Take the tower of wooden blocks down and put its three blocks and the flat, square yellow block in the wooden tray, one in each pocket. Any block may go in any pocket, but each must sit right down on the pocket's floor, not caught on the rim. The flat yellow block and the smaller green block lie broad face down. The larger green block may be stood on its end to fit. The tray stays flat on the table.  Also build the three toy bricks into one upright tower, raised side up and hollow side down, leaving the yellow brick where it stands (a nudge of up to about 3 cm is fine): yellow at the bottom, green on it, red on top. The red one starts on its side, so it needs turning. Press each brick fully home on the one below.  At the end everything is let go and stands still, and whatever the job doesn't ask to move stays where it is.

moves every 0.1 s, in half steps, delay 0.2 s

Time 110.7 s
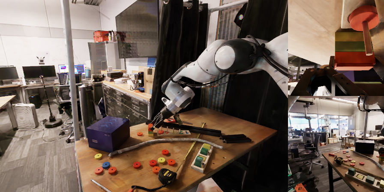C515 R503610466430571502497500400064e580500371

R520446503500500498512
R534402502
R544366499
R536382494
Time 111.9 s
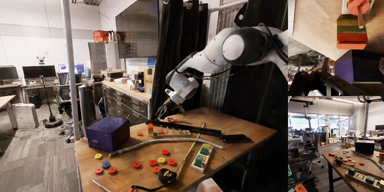C515 R510595467431572502497500400081e584492366

R500492498
hold
R500506500
R500506502
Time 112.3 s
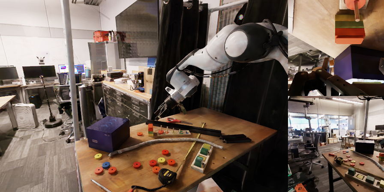C515 R510593466431572502497500400081e584490364

R500504504
R498502504
R498502504
R498502504
R498502506
R500502506
R484508505502500500460
R470514504502500500460
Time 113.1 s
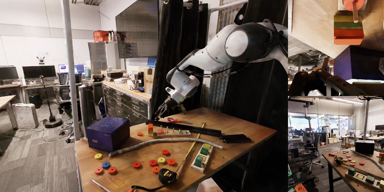C515 R510593466430572502497499400081e584490364

R458526505502500500460
R451538511502502500460
R461536515504504498460
R467536520504504498460
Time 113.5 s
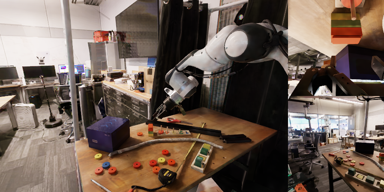C515 R506596464430572500499499400047e583492365

R473534520504504500460
R479524521504504500466
R483522521504506502475
R487520521504506502484
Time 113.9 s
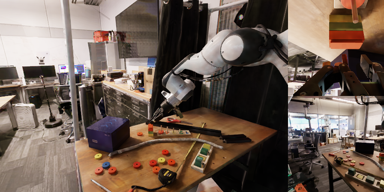C515 R504600464431572500499498400012e582494367

R487518519504504502493
R487518519504504502500
R487518519506504502500
R487516519506504502500
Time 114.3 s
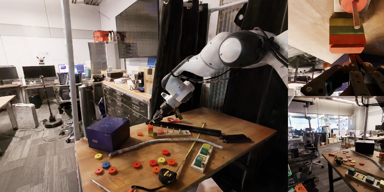C515 R503602464431572500498498400000e581495368

R489518519506504502500
R489518519506502500500
R489518519506502500500
R489518519506502502500
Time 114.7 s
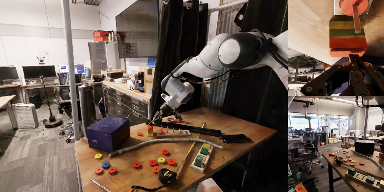C515 R503604464431572500498497400000e581496368

R489516517506502502500
R491516515506502500500
R491516515506502500500
R491516515506502500500
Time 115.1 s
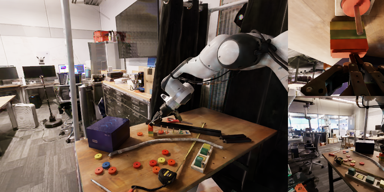C515 R503604464431572500498497400000e581496369

R491516515506502500500
R491516515506502500500
R493516514506502500500
R495514510
R501512508
R502512504
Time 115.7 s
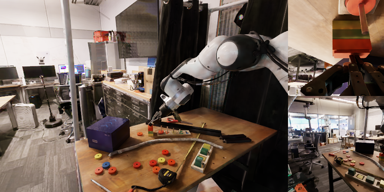C515 R502604466430571502497499400000e580497369

R502512504
R502512502
R502512502
R502512502
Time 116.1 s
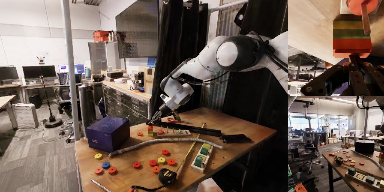C515 R502604466430571502497500400000e580497369

R502510502
R502510502
R502510500
R502510500
R504510500
R504482500500500498540
R504452500500500498540
R518436499500500498540
R532422494498500498540
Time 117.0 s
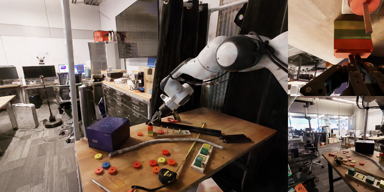C515 R502604467430572503497501400011e580497369

R539426491496500500540
R537434482494500500540
R534448472492498501540
R532456466490498501537
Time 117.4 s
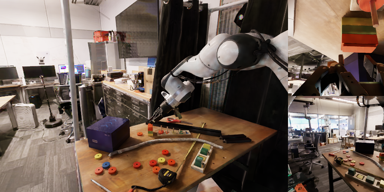C515 R504599470431572506496504400045e581496368

R534460464490498501528
R534458466490496501520
R528458466492496501511
R522458465492496501500
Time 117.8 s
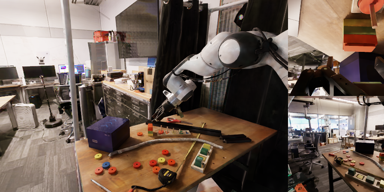C515 R507599471431572506495504400078e581495368

R518458465492496501500
R514460463492496501500
R514460465492496501500
R514460465492496501500
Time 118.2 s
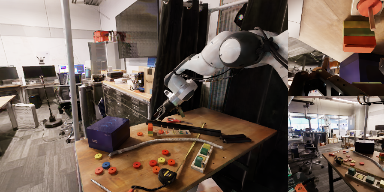C515 R508598471431572506495504400081e582494367

R514460471494498502500
R511464481
R505474490
R500488496
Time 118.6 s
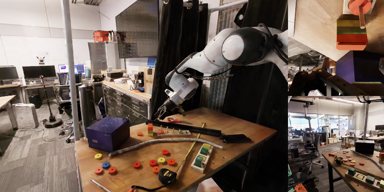C515 R510595467431572503497501400081e584492366

hold
R496508504
R496508506
R493506508
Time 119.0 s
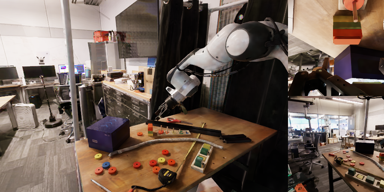C515 R511593465430572502496500400081e585490364

R493504508
R495504508
R495506510
R497504510
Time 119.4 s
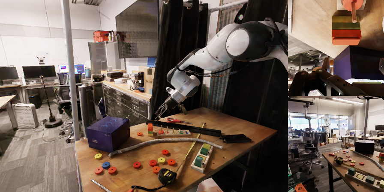C515 R510593465430572502497500400081e585490364

R497504510
R497502510
R497500510
R497500508
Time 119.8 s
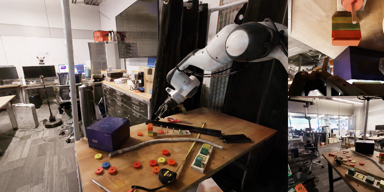C515 R510593465430572502497500400081e585490364

R500500506
hold
hold
hold
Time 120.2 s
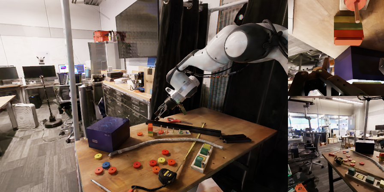C515 R510593466430572502497500400081e584491365

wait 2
R492502499499500486460
R484506499500500470460
R476508500499500458460
R470510500499500452460
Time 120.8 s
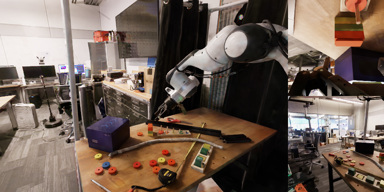C515 R510594466436577502497500400065e582491364

R472516502499500450460
R478522507499502450460
R485526509499502450460
R489528509497502450467
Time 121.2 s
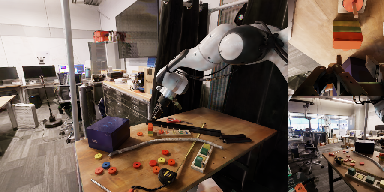C515 R505596466457590502498501400029e575493362

R493530508495502450475
R497528508495502448484
R499528508497502448493
R501528510498502446500
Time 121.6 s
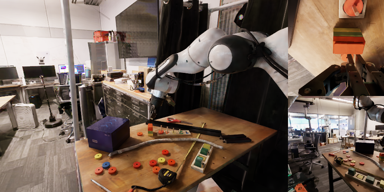C515 R503600466480598501498501400000e567499362

R501526508499502460500
R503522510500502476500
R507518509499502486500
R516510507499502490500
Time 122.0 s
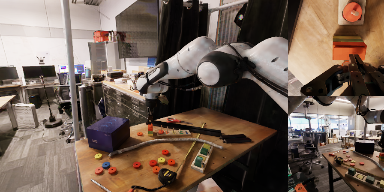C515 R502604466496600501498501400000e561506363

R516506503497502492500
R514508501496502494500
R512512497496502494500
R512516497496502494500
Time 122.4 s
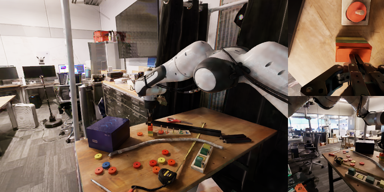C515 R502605467497600502498502400000e560508364

R512520497496502494500
R512524497496502494500
R512524497496502494500
R512524497496502494500
R512524497496502494500
R512524497496502494500
R512524497496502494500
R512524497496502494500
R512524497496502494500
R512524497496502494500
R512524497496502494500
R512524497496502494500
R512524497496502494500
R512524497496502494500
R512524495496502494500
R506498498496502494540
R502474500496502494540
R508462499497502510540
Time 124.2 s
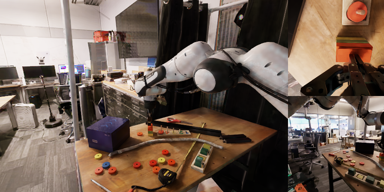C515 R502605468497600502499502400007e560508364

R514452499498502526540
R524448496497502542540
R533446486497500552540
R538448474496498556540
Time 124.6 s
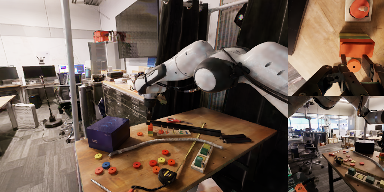C515 R501601470489599503497503400036e563506365

R534452466496496556537
R529460460497496552528
R525468460499496546520
R521476461499496540511
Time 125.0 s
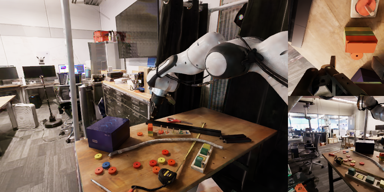C515 R505595472462593502496501400070e571499365

R514482463500496526500
R508486466501496514500
R504486468501496508500
R500486472502496506500
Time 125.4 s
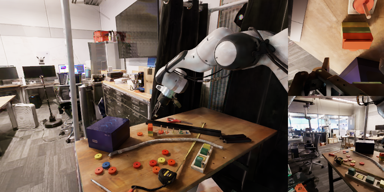C515 R508594471449586502496500400081e577495365

R502488474
R506488476
R507490480
R507494484
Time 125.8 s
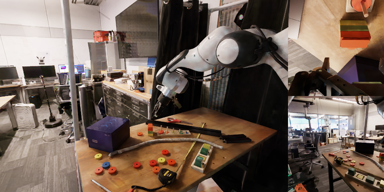C515 R507593469448585502497500400081e578493364

R505498490
R502502496
hold
R498504504
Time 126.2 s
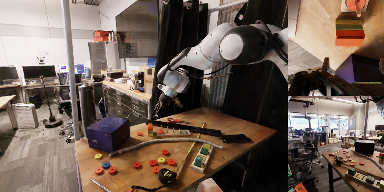C515 R508592467447585501498500400081e579491363

R496502504
R496502506
R498502506
R498502506
R498502506
R498502506
R498502506
R498502506
R498502506
R498502506
R498502506
R500502504
hold
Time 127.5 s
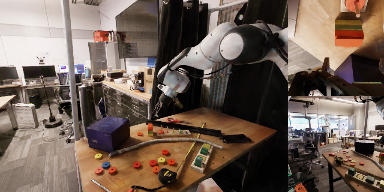C515 R508592467447585501498500400081e579491363

hold
hold
hold
hold
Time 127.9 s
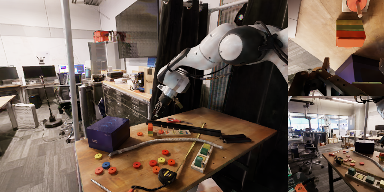C515 R508592468447585502498501400081e579492363

done
